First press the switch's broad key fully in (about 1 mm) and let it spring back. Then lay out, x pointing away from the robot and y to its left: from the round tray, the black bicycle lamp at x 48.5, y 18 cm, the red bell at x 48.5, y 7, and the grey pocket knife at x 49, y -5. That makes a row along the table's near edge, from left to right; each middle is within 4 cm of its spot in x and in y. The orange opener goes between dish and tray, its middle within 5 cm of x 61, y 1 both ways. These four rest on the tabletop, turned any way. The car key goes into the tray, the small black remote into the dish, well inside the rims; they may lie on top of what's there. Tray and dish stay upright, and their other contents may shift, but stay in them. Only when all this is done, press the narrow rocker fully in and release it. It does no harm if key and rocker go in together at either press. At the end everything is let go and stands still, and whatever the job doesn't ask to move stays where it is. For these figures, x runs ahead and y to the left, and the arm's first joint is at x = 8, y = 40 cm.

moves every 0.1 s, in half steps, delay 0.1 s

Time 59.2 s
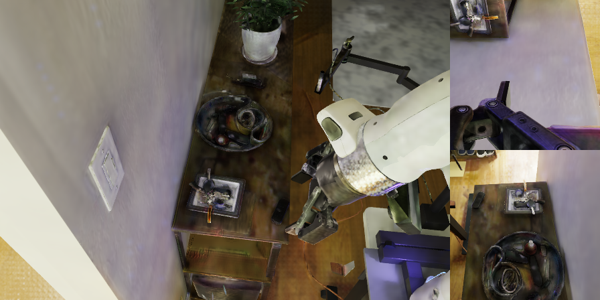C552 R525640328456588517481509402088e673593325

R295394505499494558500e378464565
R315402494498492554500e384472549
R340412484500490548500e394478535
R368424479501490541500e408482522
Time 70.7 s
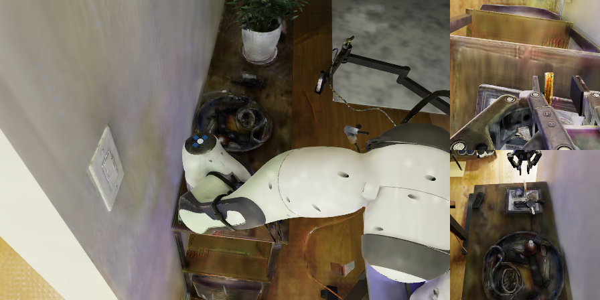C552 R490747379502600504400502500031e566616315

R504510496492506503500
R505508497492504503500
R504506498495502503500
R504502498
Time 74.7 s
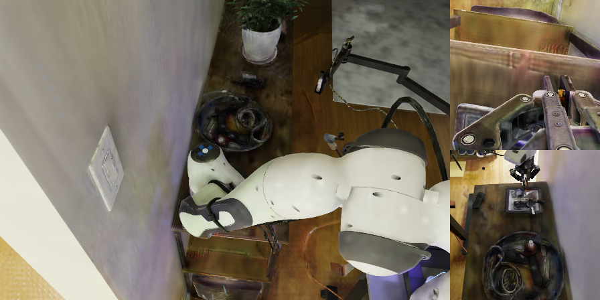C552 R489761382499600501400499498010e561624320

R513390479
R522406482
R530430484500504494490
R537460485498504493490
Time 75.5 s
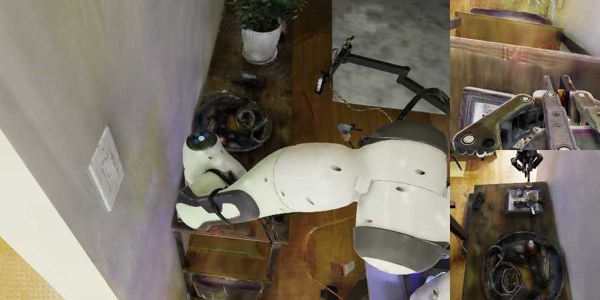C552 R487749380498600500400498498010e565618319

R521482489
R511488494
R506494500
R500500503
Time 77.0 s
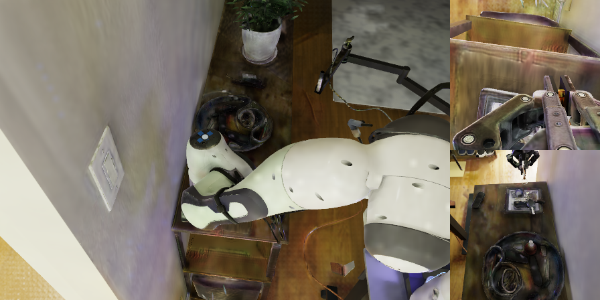C552 R491746379500600500400500499010e567615318

R542504591500510500490
R544504595500510500490
R542504588500508500490
R541504587500506500490
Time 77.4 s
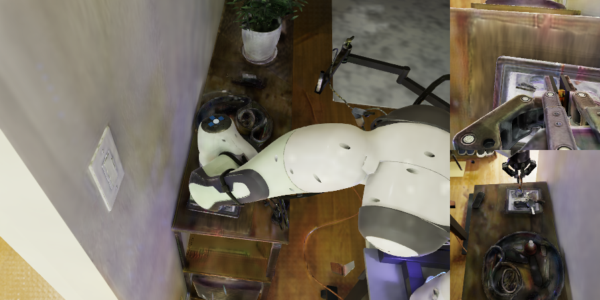C552 R497746392500600500400500507010e568615324

R539506586500506500490
R538506584500506500490
R535506587500506500490
R535506590499508501490
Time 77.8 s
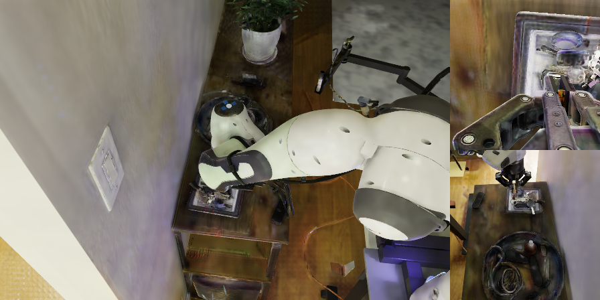C552 R505746404501600500401501512010e569615329

R534506589499508501490
R534514589499508501490
R534520589499508501490
R527526581499506501490
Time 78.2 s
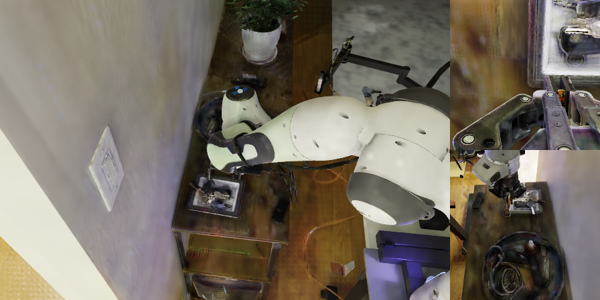C552 R512746417501600500402501518010e569617336

R515552559
R501578538
R488578519
R482574511
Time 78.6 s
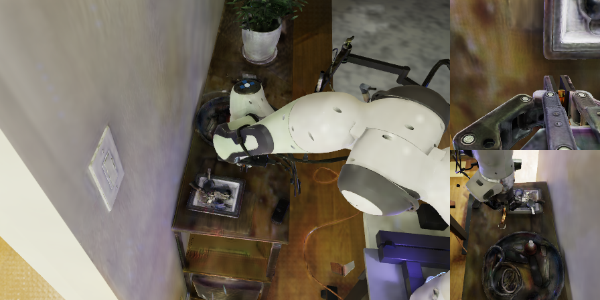C552 R517752425503600500402503521010e568621341

R479564511502498507490
R479552511502498507490
R481542512501498508490
R484530512501498508490
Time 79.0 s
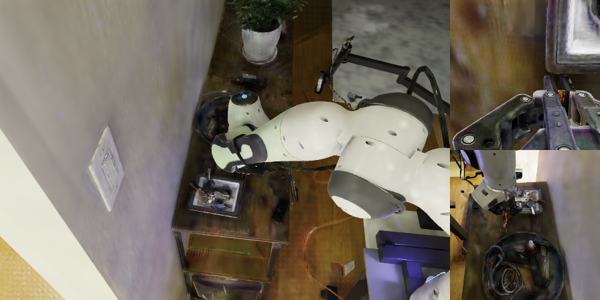C552 R517760425504600500402504521010e566626343

R485520514501498508490
R485514514501498508490
R485512511501498508490
R484512509501498508516
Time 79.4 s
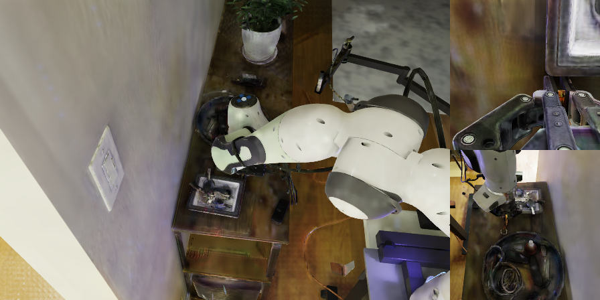C552 R517762425504600500402504521010e565628344

R485512508501498508516
R489510509500500506516
R493508507500500503507
R496488504
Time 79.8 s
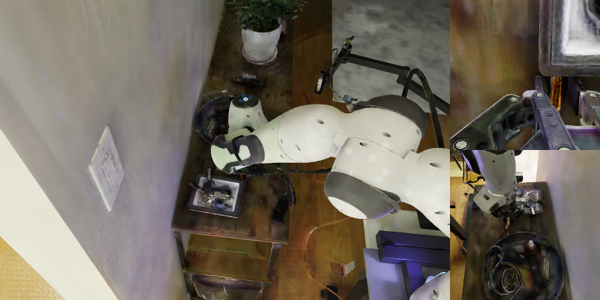C552 R515763426501600500402501520025e565629344

R497470500
R499432499
R504396496
R501372511511490502535
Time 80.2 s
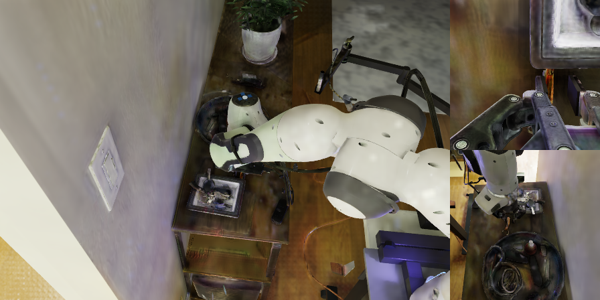C552 R513761428499600501402499520025e565629344

R498360520521480503535
R507394507516482500534
R521436489510488498521
R530470478502494494509
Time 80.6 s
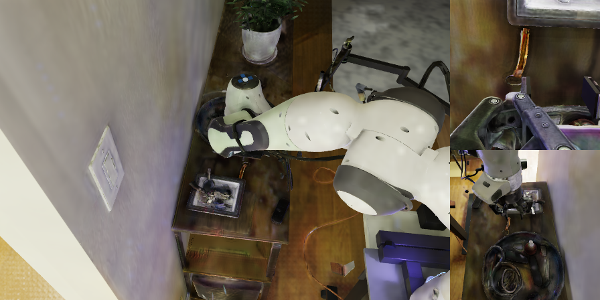C552 R509745434495599509401493513056e568622342

R533486478502496494500
R531488480501498493500
R527486479502498494500
R524486479
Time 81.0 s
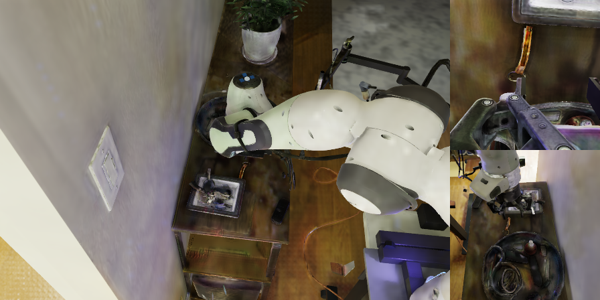C552 R510744434495599510401494511060e569620341

R520488480
R516492488
R510498495
R504502501
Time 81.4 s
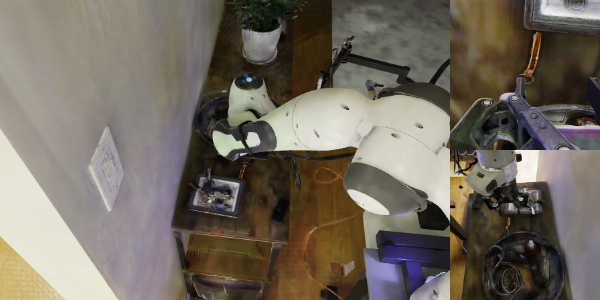C552 R513742431497599511401496510060e570617339

R499504504
R495504506
R495504506
R495504506
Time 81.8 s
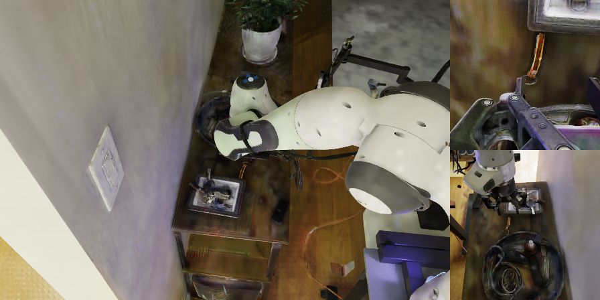C552 R513742430497599510401496511060e570616339

R495504506
R495504506
R495504506
R495504506
R495504506
R486506525504498501500e488520508
R469514571514490505500e474550520
R447522626526478507500e458588535
R433534665536468508500e448624547
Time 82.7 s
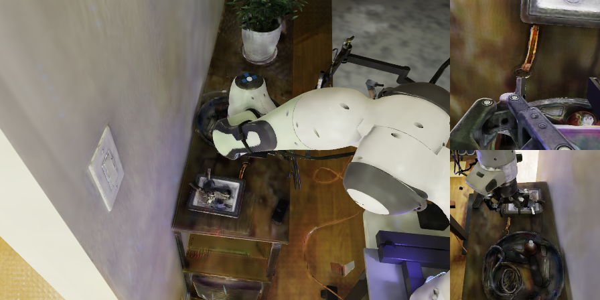C552 R511741435495599514401494509060e569619340

R431544671539464508500e449640551
R441546635531470504500e459626544
R460536585520480502500e473592527
R473520543510488501500
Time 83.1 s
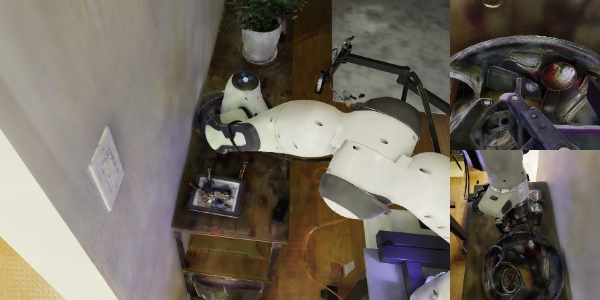C552 R504746456489595530401491494060e564632346

R480504520504492504500
R488494511502496504500
R493492507
R498496506
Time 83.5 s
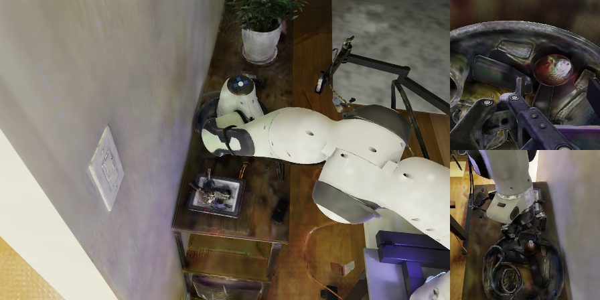C552 R501748459489594533401491490060e562638347

hold
hold
R501504499
R500504497
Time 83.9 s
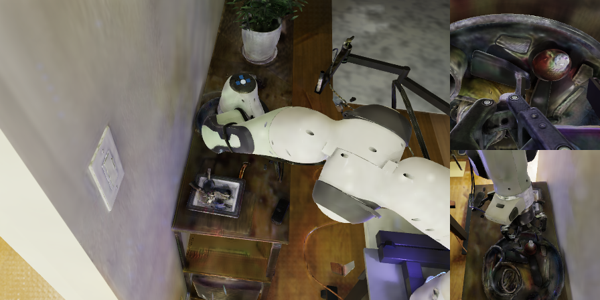C552 R501747460487594533401490490060e562638347

hold
hold
hold
hold
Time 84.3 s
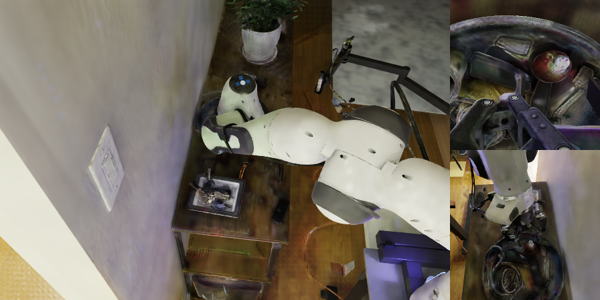C552 R501747460487594533401490489060e562639347

hold
hold
R497506497502496494500
R493514493506492490500
R489522501506492490500
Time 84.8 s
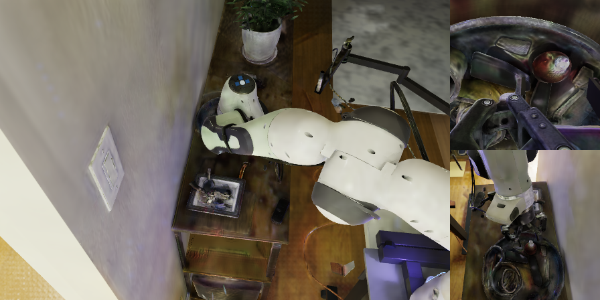C552 R500748460487594533401491489060e562639347

R488528508505494491500
R491538519504496493500
R497544527
R499544528
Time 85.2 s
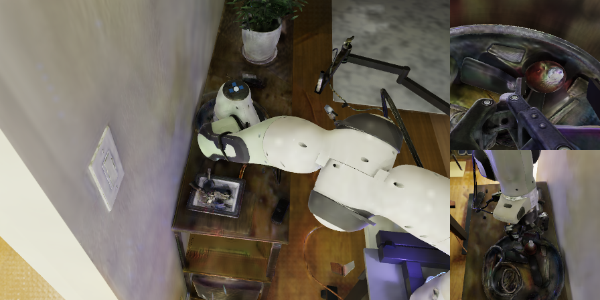C552 R498752459489593534401494485060e560643346

R500544530
R500540524
R500536518
R499526510
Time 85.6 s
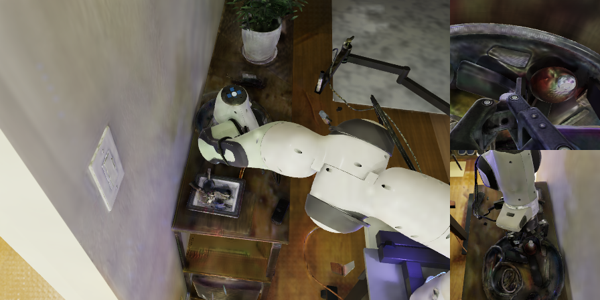C552 R499757462491593535401496485060e560649349

R496520504
R494514500
R494512498
R494510498
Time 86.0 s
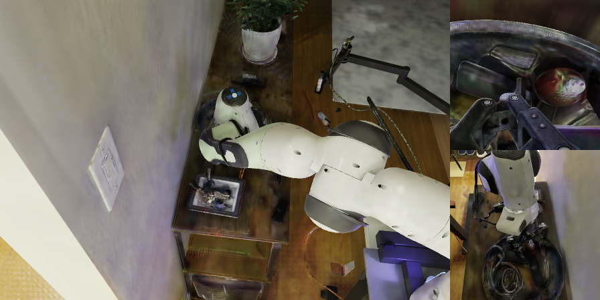C552 R499759464491593535401497485060e560652350

R494512498
R494512498497502503460
R494512498497502503460
R494510498497502503460
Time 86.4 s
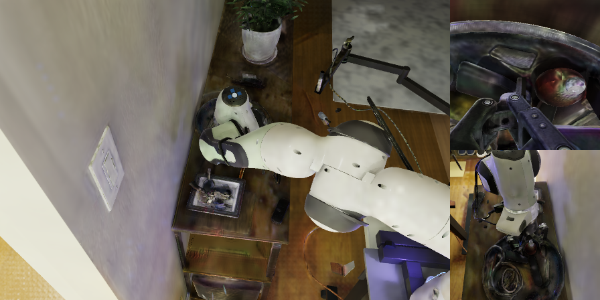C552 R499759464491593535401496485053e560652350

R500508497500502500460
R503508497500502500460
R503508497500500500460
R503494497
